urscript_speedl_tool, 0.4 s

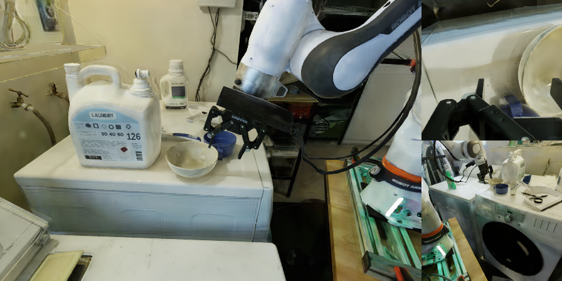R 46 276 448, -27 96 4, -94 -28 18, 78. Camera 479, 2 48 88, 100 -3 0

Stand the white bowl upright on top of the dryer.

speedl(in_tool([0.000, 0.000, -0.002, -0.01, 0.00, 0.00]), a=5)
rq_move(29)
